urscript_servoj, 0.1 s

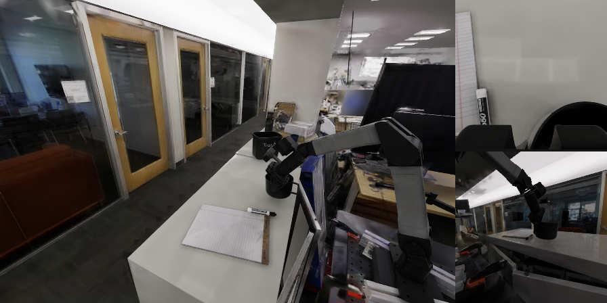R joints -16 112 81 -25 -11 -19, 451 -108 84, 58 4 -81, 10 -99 2, 8. Camera 282 586 558, 47 -79 -40, -85 -52 3
servoj([-0.2771, 1.9603, 1.4178, -0.4307, -0.1991, -0.3234])
rq_move(226)

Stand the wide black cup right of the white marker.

servoj([-0.3127, 2.0167, 1.4002, -0.2684, -0.2274, -0.3548])
rq_move(255)
